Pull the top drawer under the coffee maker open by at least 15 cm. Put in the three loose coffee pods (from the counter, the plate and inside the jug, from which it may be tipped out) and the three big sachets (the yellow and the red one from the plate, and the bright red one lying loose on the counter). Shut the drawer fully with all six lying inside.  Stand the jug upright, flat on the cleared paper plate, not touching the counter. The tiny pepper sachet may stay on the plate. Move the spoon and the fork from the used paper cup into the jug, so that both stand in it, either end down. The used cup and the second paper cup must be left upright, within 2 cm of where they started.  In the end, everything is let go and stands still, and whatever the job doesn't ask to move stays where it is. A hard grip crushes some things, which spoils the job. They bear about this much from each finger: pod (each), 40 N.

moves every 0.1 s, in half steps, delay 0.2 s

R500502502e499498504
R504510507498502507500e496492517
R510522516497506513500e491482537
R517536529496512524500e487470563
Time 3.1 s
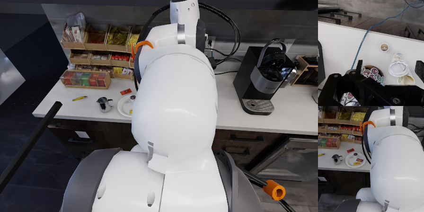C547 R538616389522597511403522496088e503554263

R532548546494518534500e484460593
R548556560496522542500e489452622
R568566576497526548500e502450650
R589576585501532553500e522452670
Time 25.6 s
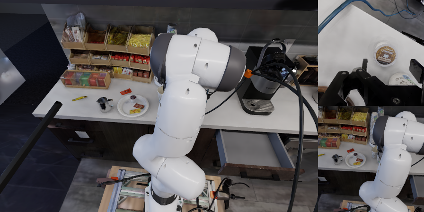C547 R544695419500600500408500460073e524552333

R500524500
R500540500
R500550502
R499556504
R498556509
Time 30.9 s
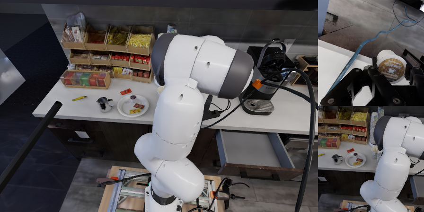C547 R555702395500600498404500472044e524550327

R580496464504508501490
R564496474504506501490
R570500483504506501490
R576504491502506501490
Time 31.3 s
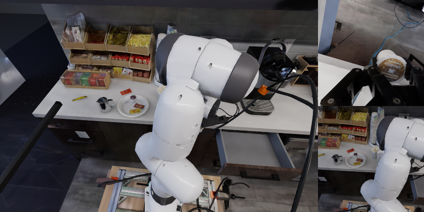C547 R566703387500600498402500478044e527550325

R589508494502506501490
R577508504
R585512510502504501490
R592516514502504501490
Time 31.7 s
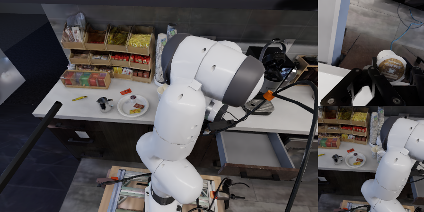C547 R574704383501600498402501483044e529550325

R603518516502506501490
R586514516
R590520515500504502490
R592524514501504504490
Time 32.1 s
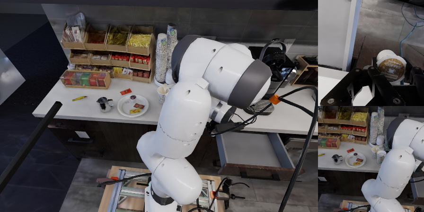C547 R586706382501600499401501488044e535553327

R602528514501504504490
R583524512
R583530512501504504490
R583536512499504504490
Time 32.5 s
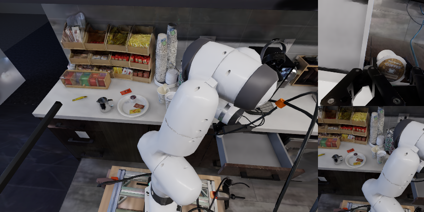C547 R598709382502600500400502493044e542557330

R594540514499506504490
R578534514
R580540513501504504490
R580548513501506506490
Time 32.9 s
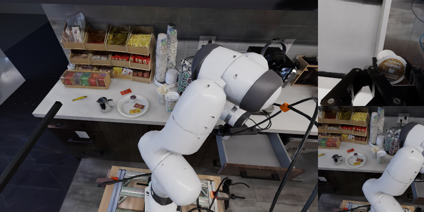C547 R608713381502600499400502497044e549562332

R587554511501506506490
R571544513501504506490
R569552514501504506490
R568560516501506506490
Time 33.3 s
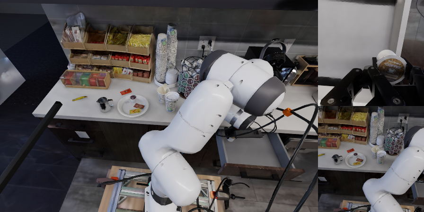C547 R617720381502600499400502502044e556568335

R574568515501508506490
R572582515501506506490
R564586515503506505490
R548570517503502505490
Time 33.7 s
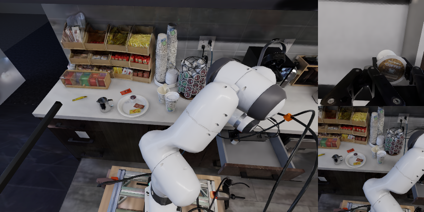C547 R625728380502600498400502506044e562576338

R537564518
R531554519
R528546520
R525538518
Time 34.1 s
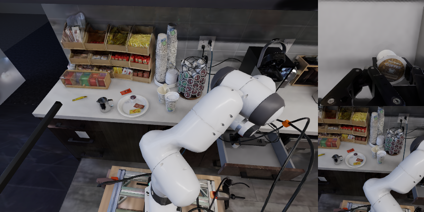C547 R630739380500600497400501508044e568585340

R525532518
R523528517
R521524517
R520518516
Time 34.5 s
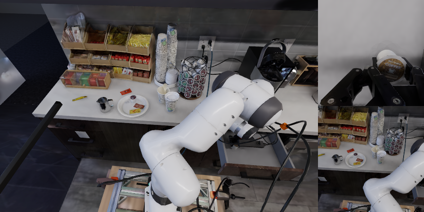C547 R631744380500600497400500509044e570590342

R518518516
R518518516
R518520514
R518516514
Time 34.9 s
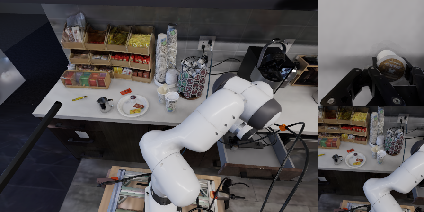C547 R631747380500600497400500509044e571592342

R518512514
R518506516
R518502516
R518500516
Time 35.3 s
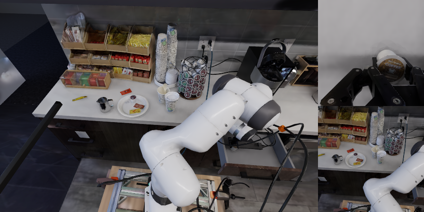C547 R631749380500600498400500508044e572594343

R516500515504498501515
R514502513504498501515
R506504509502498501515
R501504504500498502510
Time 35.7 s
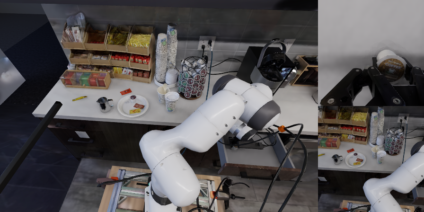C547 R633749381500600499400500508047e572595343

hold
R496500501
R496498501
R496496501
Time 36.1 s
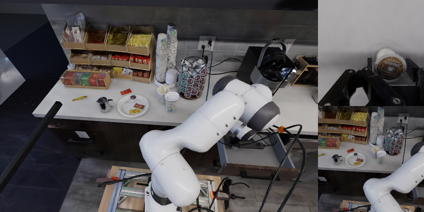C547 R634750382501600500400501507059e572596343

R496496499
R498496499
R498496499
R500496498
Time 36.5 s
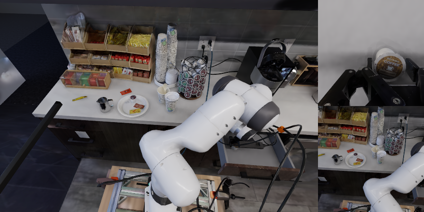C547 R633750382500600499400500507059e573596343

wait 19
R498474499
R498448499
R483406498500504500500
R468374498
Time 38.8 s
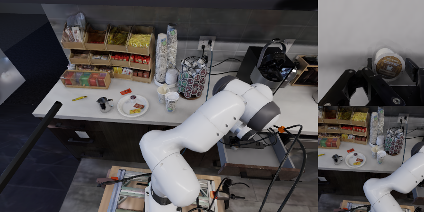C547 R633749382500600499400500507059e572595343

R433362496500510500500
R404360497500516500500
R374376500500518500500
R356390503498520500500
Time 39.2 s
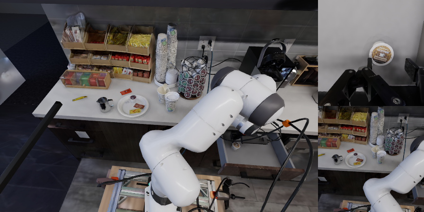C547 R631734383500600500400500508059e566583340

R365412503498518499500
R379428503498518499500
R398438503499518496500
R432456500499516496500
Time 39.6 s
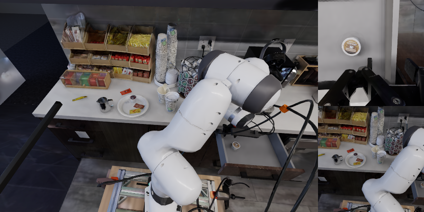C547 R612719385498600500401498514059e553567337

R437460503501516496500
R436460508501518496500
R425458514501522496500
R440464515503518495500
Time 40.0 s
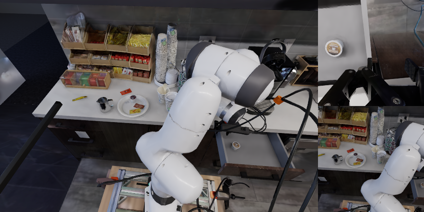C547 R600713385498600499402498518059e544560335

R434462518503518495500
R433462519503518495500
R425462521503520495500
R441466519503518495500
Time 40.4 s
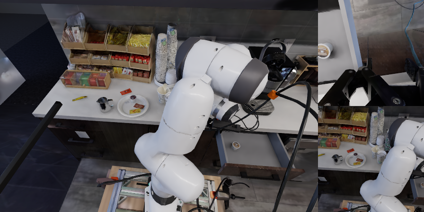C547 R588708386498600499403498525059e537556332

R437466520503518495500
R433466521503518495500
R423464523501518496500
R437468522501514496500
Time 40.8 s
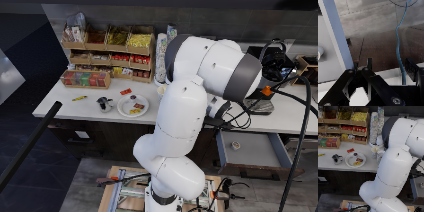C547 R578705388498600499405498530059e531552330

R434468525501514496500
R430466524501514496500
R420466526501516496500
R435470522501512496500
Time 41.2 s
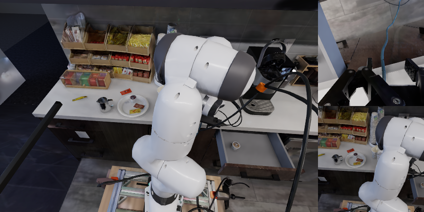C547 R566701391498600499407498536059e525550327

R434470525501512496500
R431470528501514496500
R422468534501516496500
R437474530501512496500
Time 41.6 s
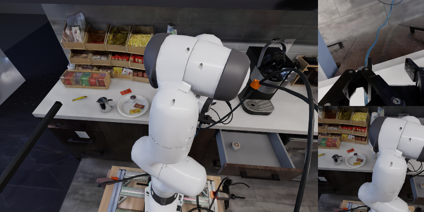C547 R554698393498600499409498540059e520548323

R434474533501512496500
R433476537501512496500
R422474544501514496500
R437478538501512496500
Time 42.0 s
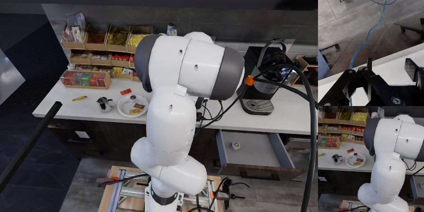C547 R544696397498600499410499545059e516547321

R434478543501512496500
R434478549501514498500
R425478556500514498500
R439480552500512498500
